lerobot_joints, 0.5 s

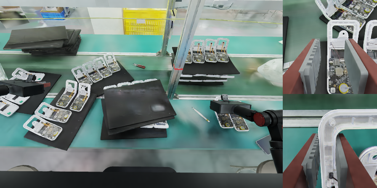R joints 107 -62 -92 -98 24 67 7, 543 -428 76, 73 -2 -69, -1 -100 1, 12. L joints -91 -57 85 -117 -42 65 3, 578 497 171, 74 -24 -63, -27 -96 4, 21. Torso joints 520. Base. Head 0 52. Camera 108 -1 697, 62 0 -79, 1 -100 1
{"right_j1.pos": 107.3, "right_j2.pos": -62.0, "right_j3.pos": -92.3, "right_j4.pos": -97.8, "right_j5.pos": 24.1, "right_j6.pos": 66.8, "right_j7.pos": 6.7, "right_grip.pos": 18, "left_j1.pos": -91.5, "left_j2.pos": -57.1, "left_j3.pos": 85.4, "left_j4.pos": -116.7, "left_j5.pos": -41.9, "left_j6.pos": 65.0, "left_j7.pos": 2.7, "left_grip.pos": 30, "t1.pos": 520.4, "forward.pos": 0.0, "left.pos": 0.0, "turn_left.pos": 0.0, "pan.pos": 0.0, "tilt.pos": 51.5}

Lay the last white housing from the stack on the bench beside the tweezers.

{"right_j1.pos": 105.3, "right_j2.pos": -62.8, "right_j3.pos": -93.5, "right_j4.pos": -93.8, "right_j5.pos": 23.3, "right_j6.pos": 60.7, "right_j7.pos": 5.7, "right_grip.pos": 39, "left_j1.pos": -91.5, "left_j2.pos": -57.1, "left_j3.pos": 85.4, "left_j4.pos": -116.7, "left_j5.pos": -41.9, "left_j6.pos": 65.0, "left_j7.pos": 2.7, "left_grip.pos": 29, "t1.pos": 520.4, "forward.pos": 0.0, "left.pos": 0.0, "turn_left.pos": 0.0, "pan.pos": 0.0, "tilt.pos": 51.5}
